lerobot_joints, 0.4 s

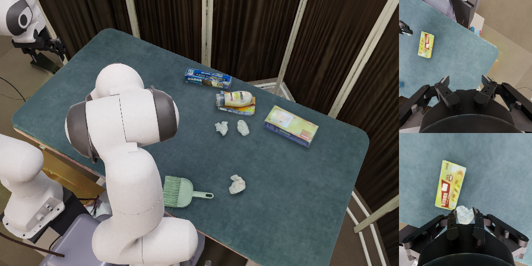R joints 30 15 13 -134 -10 146 -22, 376 92 89, 0 -6 -100, 46 -89 5, 38. L joints 11 -20 15 -141 6 122 128, 386 443 282, 0 1 -100, -48 88 0, 85. Camera -131 -466 1179, 47 25 -84, 48 -88 1
{"right_j1.pos": 29.8, "right_j2.pos": 14.7, "right_j3.pos": 13.1, "right_j4.pos": -133.9, "right_j5.pos": -10.3, "right_j6.pos": 145.7, "right_j7.pos": -21.8, "right_grip.pos": 45, "left_j1.pos": 10.7, "left_j2.pos": -20.0, "left_j3.pos": 15.1, "left_j4.pos": -141.1, "left_j5.pos": 6.3, "left_j6.pos": 121.6, "left_j7.pos": 127.6, "left_grip.pos": 99}

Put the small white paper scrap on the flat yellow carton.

{"right_j1.pos": 33.4, "right_j2.pos": 21.5, "right_j3.pos": 14.2, "right_j4.pos": -127.2, "right_j5.pos": -12.0, "right_j6.pos": 145.0, "right_j7.pos": -19.3, "right_grip.pos": 0, "left_j1.pos": 10.7, "left_j2.pos": -20.0, "left_j3.pos": 15.1, "left_j4.pos": -141.1, "left_j5.pos": 6.3, "left_j6.pos": 121.6, "left_j7.pos": 127.6, "left_grip.pos": 100}
